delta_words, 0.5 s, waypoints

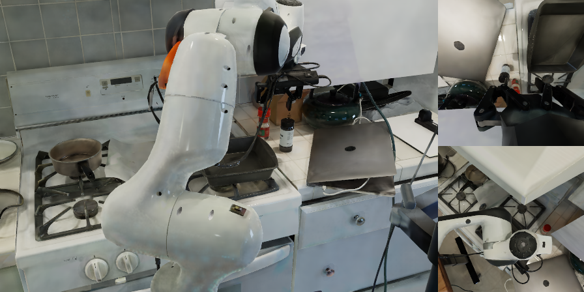R 175 573 1289, -2 98 22, -98 3 -19, 71. Camera 748, 0 48 88, 100 0 0

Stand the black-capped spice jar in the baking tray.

R right 50 down 16 away 55 tipaway 2 ccw 1 tipleft 2 close 1
